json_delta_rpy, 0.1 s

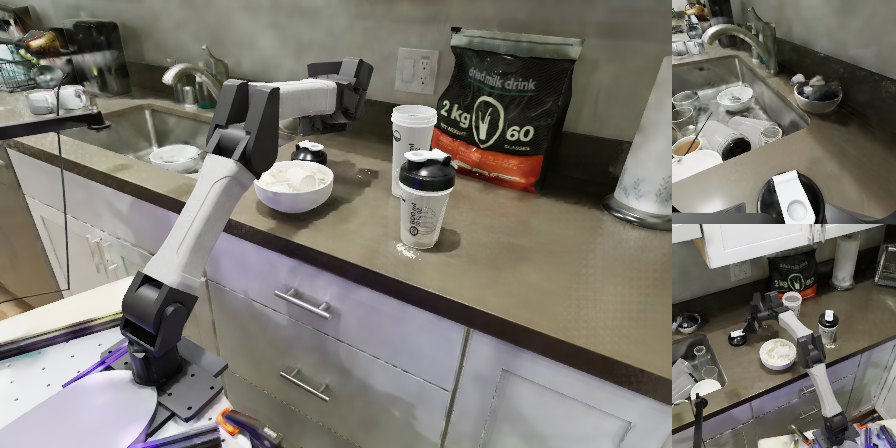R 600 143 97, 45 85 -29, 88 -47 -2, 73. Camera -235 -456 427, 73 47 -50, 55 -84 1

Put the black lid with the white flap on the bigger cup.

{"arm": {"position": {"x": 4.0, "y": 5.6, "z": -3.4}, "rotation": {"roll": 0.9, "pitch": -0.5, "yaw": 0.1}}}
